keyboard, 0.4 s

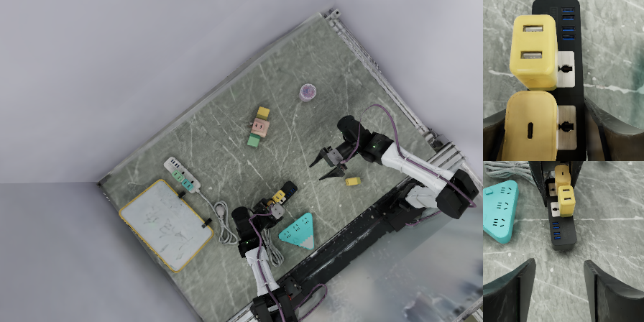R 259 1188 54, -75 29 -59, -61 1 79, 52. L 123 1314 -64, 64 47 61, 71 -5 -70, 50. Camera 1347, 0 100 8, 100 0 0

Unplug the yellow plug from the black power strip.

R> a61 f15 s44 q4 L> d1 f40 s19 k6 q2 x14
